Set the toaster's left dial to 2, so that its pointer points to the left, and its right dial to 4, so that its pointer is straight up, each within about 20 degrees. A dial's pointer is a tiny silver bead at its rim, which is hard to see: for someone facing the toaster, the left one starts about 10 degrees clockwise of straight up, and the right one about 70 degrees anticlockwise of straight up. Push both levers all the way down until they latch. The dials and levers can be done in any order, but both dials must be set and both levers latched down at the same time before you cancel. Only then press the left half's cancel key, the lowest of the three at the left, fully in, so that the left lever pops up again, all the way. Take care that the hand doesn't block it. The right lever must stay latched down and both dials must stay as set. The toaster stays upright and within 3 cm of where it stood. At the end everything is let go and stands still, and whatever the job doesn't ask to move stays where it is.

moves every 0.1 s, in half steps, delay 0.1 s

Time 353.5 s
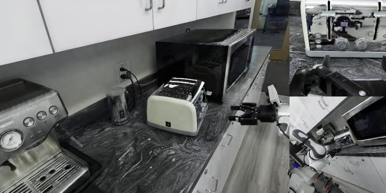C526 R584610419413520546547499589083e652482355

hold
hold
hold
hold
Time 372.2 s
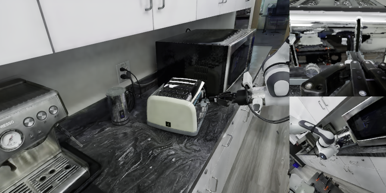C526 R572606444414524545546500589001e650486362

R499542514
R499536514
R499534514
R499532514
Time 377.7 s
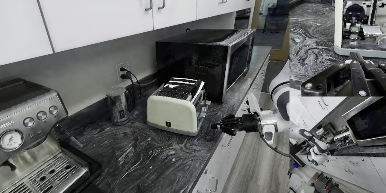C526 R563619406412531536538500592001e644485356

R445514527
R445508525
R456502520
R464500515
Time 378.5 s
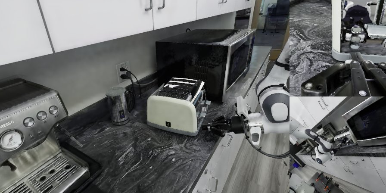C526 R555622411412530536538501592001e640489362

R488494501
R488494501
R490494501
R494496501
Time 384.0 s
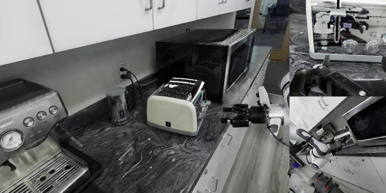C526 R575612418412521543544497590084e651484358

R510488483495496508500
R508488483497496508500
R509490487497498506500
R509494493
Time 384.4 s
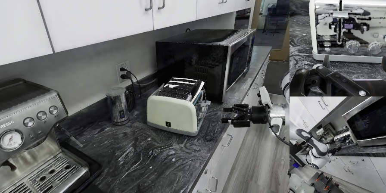C526 R575611417411520542542499591084e651483357

R506496499
R502496500
hold
hold
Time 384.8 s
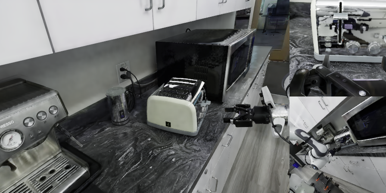C526 R577610416411519542542500591084e652483357

hold
hold
hold
hold
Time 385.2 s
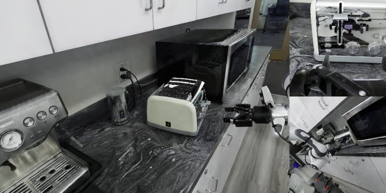C526 R576610416411519542542500591084e652483356

hold
hold
hold
hold
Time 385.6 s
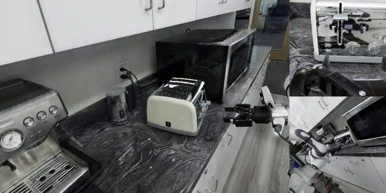C526 R576610416411519542542500591084e652483356

hold
hold
hold
hold
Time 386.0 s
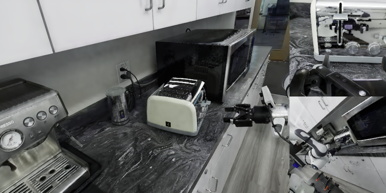C526 R576610416411519542542500591084e652483356

hold
hold
hold
hold
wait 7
done
